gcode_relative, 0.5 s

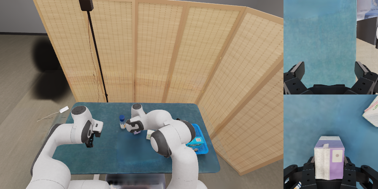R 524 18 64, 0 0 -100, -90 -43 0, 38. L 297 292 298, 0 0 -100, -100 0 0, 85. Camera -85 -13 1155, 69 0 -72, 3 -100 3

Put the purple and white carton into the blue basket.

T1 G91 G1 X-0.4 Y-0.2 Z8.9 A0.0 B0.0 C0.0 S0.0
